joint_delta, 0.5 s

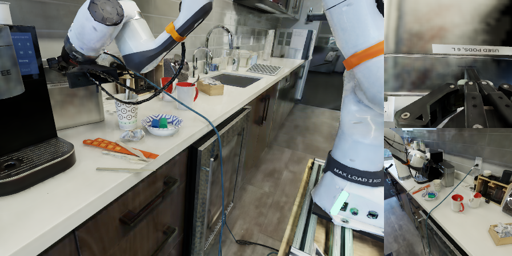R joints 17 31 3 -89 -88 154 100, 813 246 197, 85 -15 -50, 17 99 0, 0. Camera 87 641 336, 48 -78 -40, -84 -54 5

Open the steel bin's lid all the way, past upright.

R495502502511515500480501
